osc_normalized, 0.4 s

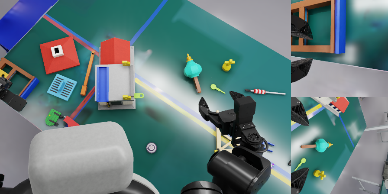R 379 -327 208, 79 23 -57, 28 -96 0, 92. L 392 486 24, 15 27 -95, -88 48 0, 43. Camera 78 -111 1114, 29 2 -96, 6 -100 0

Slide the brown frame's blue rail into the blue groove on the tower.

[0.000, 0.000, 0.000, 0.000, 0.000, 0.000, -1.00, 0.003, 0.006, -0.033, 0.000, 0.000, 0.000, 0.10]
